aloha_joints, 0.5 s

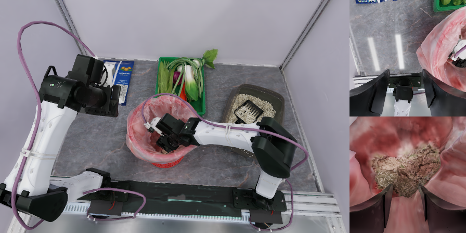R joints 64 105 69 -30 6 -2, 185 35 57, 26 32 -91, 89 -44 10, 48. L joints -12 64 83 -78 -5 -7, 207 267 276, 52 -3 -86, -8 -100 -1, 62. Camera -150 32 848, 52 1 -85, 5 -100 2
[-0.208, 1.118, 1.455, -1.365, -0.086, -0.119, 0.77, 1.112, 1.825, 1.208, -0.529, 0.105, -0.043, 0.60]

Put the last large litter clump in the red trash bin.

[-0.208, 1.118, 1.455, -1.365, -0.086, -0.119, 0.77, 1.117, 1.780, 1.753, -1.080, 0.152, -0.036, 0.61]
